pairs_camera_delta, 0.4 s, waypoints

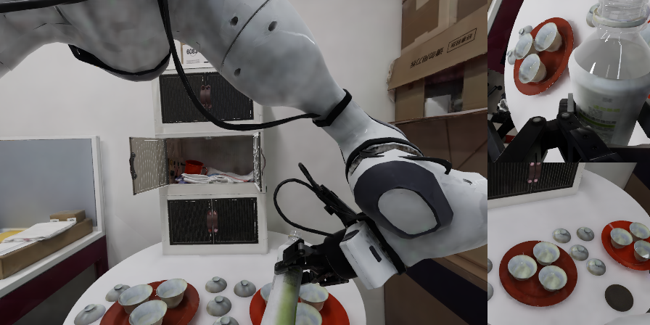R 94 236 439, -64 56 53, 75 58 31, 56. Camera 459, -4 -100 -6

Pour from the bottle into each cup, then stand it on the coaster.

position x=-4 y=+36 z=-18 rotation rx=-19.6 ry=+0.0 rz=+10.9 grip=-40
